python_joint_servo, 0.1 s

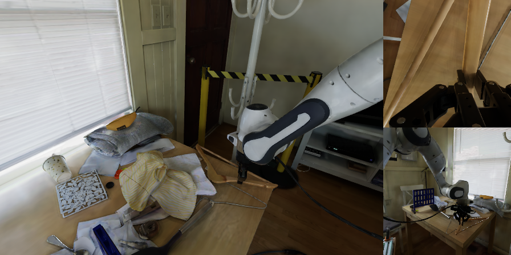R joints 37 33 -18 -117 17 148 -37, 562 182 39, 1 0 -100, -69 72 -1, 19. Camera 189 689 660, 70 -47 -53, -54 -84 3
arm.servo_j([0.639, 0.574, -0.320, -2.049, 0.304, 2.588, -0.638])
arm.gripper.move(0.019)

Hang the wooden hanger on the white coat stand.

arm.servo_j([0.617, 0.508, -0.353, -2.158, 0.349, 2.659, -0.605])
arm.gripper.move(0.000)
